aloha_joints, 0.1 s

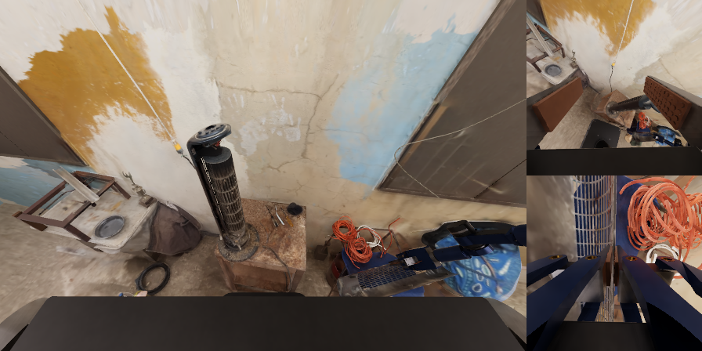R joints -64 38 -53 -7 -30 15, 335 -620 -48, 19 32 -93, 94 22 26, 2. L joints -94 -12 -109 77 -131 110, 287 489 792, 74 -7 -67, 33 -83 45, 75. Torso joints 130. Base. Camera 21 2 858, 71 0 -71, 0 -100 0
[-1.649, -0.201, -1.908, 1.350, -2.293, 1.917, 1.00, -1.116, 0.667, -0.921, -0.115, -0.528, 0.254, 0.03, 0.130, 0.000, 0.000, 0.000]

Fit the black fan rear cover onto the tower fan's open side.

[-1.649, -0.201, -1.908, 1.350, -2.293, 1.917, 1.00, -1.115, 0.661, -0.930, -0.119, -0.525, 0.259, 0.00, 0.130, 0.000, 0.000, 0.000]
